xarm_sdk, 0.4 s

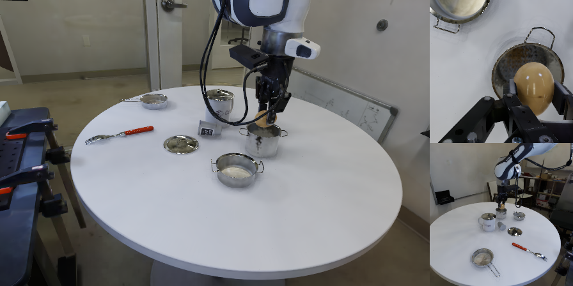R 718 -97 104, -2 1 -100, 11 99 1, 42. Camera 311 -599 393, 39 76 -52, 90 -43 6
arm.set_servo_cartesian([717.6, -96.9, 103.7, 179.6, -1.0, 173.9])
arm.set_gripper_position(404)

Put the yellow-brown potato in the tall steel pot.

arm.set_servo_cartesian([717.4, -96.4, 99.0, 180.0, -0.1, 173.5])
arm.set_gripper_position(13)
